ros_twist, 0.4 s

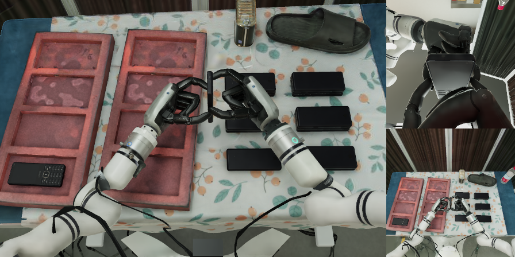R 412 -6 185, -1 85 53, 100 0 1, 65, tips -37 85 126, -51 139 138, -41 82 79, -53 83 61, -69 81 50. L 413 5 159, 1 -86 50, 100 1 0, 54, tips 35 86 122, 58 130 138, 53 77 89, 60 78 64, 75 77 52. Camera 1 -3 890, 43 5 -90, 2 -100 -4

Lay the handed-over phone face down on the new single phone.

right_twist: {linear: {x: 0.001, y: -0.003, z: -0.003}, angular: {x: 0.00, y: 0.00, z: 0.00}}
right_gripper: {position: 0.040}
right_thumb: {thumb_x: 0.002, thumb_y: 0.005, thumb_z: -0.004}
right_index: {index_x: -0.001, index_y: -0.015, index_z: -0.001}
right_middle: {middle_x: 0.000, middle_y: 0.000, middle_z: 0.000}
right_ring: {ring_x: 0.000, ring_y: 0.000, ring_z: 0.000}
right_little: {little_x: 0.000, little_y: 0.000, little_z: 0.000}
left_twist: {linear: {x: -0.001, y: -0.001, z: -0.001}, angular: {x: 0.00, y: 0.00, z: 0.00}}
left_gripper: {position: 0.037}
left_thumb: {thumb_x: 0.000, thumb_y: 0.000, thumb_z: 0.000}
left_index: {index_x: 0.000, index_y: 0.000, index_z: 0.000}
left_middle: {middle_x: 0.000, middle_y: 0.000, middle_z: 0.000}
left_ring: {ring_x: 0.000, ring_y: 0.000, ring_z: 0.000}
left_little: {little_x: 0.000, little_y: 0.000, little_z: 0.000}
